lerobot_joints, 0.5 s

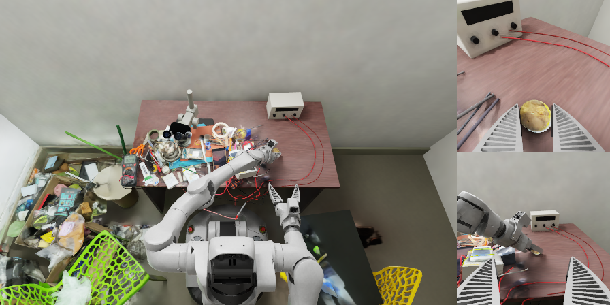R joints -143 5 8 -167 6 -25 6, 361 -262 197, 94 -1 -35, -2 -100 -2, 119. L joints 14 -12 69 -45 -55 37 12, 647 -280 25, 52 -49 -69, -68 -73 1, 52. Camera -105 27 1388, 48 -2 -88, 0 -100 2
{"right_j1.pos": -142.6, "right_j2.pos": 5.1, "right_j3.pos": 8.4, "right_j4.pos": -167.2, "right_j5.pos": 5.8, "right_j6.pos": -25.1, "right_j7.pos": 6.1, "right_grip.pos": 99, "left_j1.pos": 14.4, "left_j2.pos": -11.8, "left_j3.pos": 69.0, "left_j4.pos": -44.6, "left_j5.pos": -55.4, "left_j6.pos": 36.9, "left_j7.pos": 11.5, "left_grip.pos": 44}

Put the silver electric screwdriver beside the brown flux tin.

{"right_j1.pos": -142.6, "right_j2.pos": 5.1, "right_j3.pos": 8.4, "right_j4.pos": -167.2, "right_j5.pos": 5.8, "right_j6.pos": -25.1, "right_j7.pos": 6.1, "right_grip.pos": 99, "left_j1.pos": 14.3, "left_j2.pos": -12.2, "left_j3.pos": 69.1, "left_j4.pos": -44.0, "left_j5.pos": -55.3, "left_j6.pos": 37.1, "left_j7.pos": 11.5, "left_grip.pos": 57}
